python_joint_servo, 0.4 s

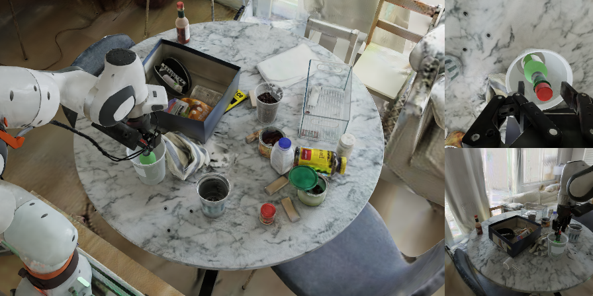R joints 1 -21 1 -157 0 138 2, 385 18 176, 2 0 -100, 2 100 0, 55. Camera -144 -608 1266, 48 32 -82, 56 -83 0
arm.servo_j([0.021, -0.358, 0.023, -2.737, 0.002, 2.410, 0.042])
arm.gripper.move(0.055)

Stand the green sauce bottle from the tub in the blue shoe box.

arm.servo_j([0.021, -0.295, 0.025, -2.732, 0.001, 2.459, 0.045])
